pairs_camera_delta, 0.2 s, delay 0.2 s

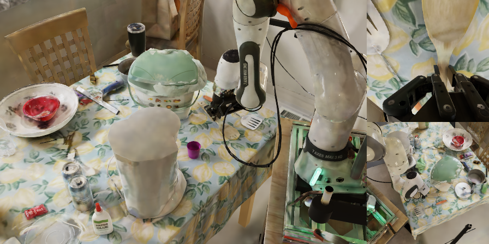R 135 -21 1560, -10 59 80, -88 32 -34, 20. Camera 1058, 0 -75 -66

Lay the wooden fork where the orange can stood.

position x=+7 y=+41 z=-54 rotation rx=+1.2 ry=+15.3 rz=+14.8 grip=-20
